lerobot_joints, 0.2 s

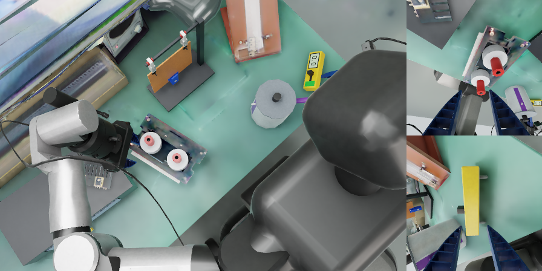R joints 36 -69 25 -94 -3 -28 29, 159 -349 56, 60 43 -67, -55 -39 -74, 40. L joints -64 65 -57 -81 102 92 24, 352 244 216, -27 -22 -93, 62 -78 1, 44. Camera 124 212 1202, 14 -13 -98, -67 -74 0
{"right_j1.pos": 36.2, "right_j2.pos": -69.1, "right_j3.pos": 25.0, "right_j4.pos": -94.3, "right_j5.pos": -2.8, "right_j6.pos": -28.2, "right_j7.pos": 29.0, "right_grip.pos": 39, "left_j1.pos": -63.8, "left_j2.pos": 65.0, "left_j3.pos": -56.8, "left_j4.pos": -80.7, "left_j5.pos": 102.4, "left_j6.pos": 91.9, "left_j7.pos": 23.7, "left_grip.pos": 43}

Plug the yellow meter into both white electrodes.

{"right_j1.pos": 35.7, "right_j2.pos": -69.0, "right_j3.pos": 25.0, "right_j4.pos": -94.0, "right_j5.pos": -2.8, "right_j6.pos": -28.4, "right_j7.pos": 29.2, "right_grip.pos": 38, "left_j1.pos": -63.8, "left_j2.pos": 65.0, "left_j3.pos": -56.8, "left_j4.pos": -80.7, "left_j5.pos": 102.4, "left_j6.pos": 91.9, "left_j7.pos": 23.7, "left_grip.pos": 43}
